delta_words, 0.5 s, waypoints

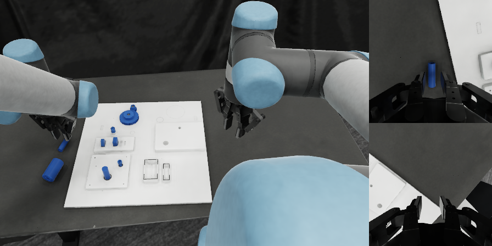R 123 549 493, 0 100 0, 67 0 -74, 30. L -360 677 579, 0 100 1, 98 0 -21, 26. Camera 726, 0 74 68, 100 0 0

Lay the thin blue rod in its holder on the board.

R open 1 L left 3 down 5 near 5 tipnear 1 open 1
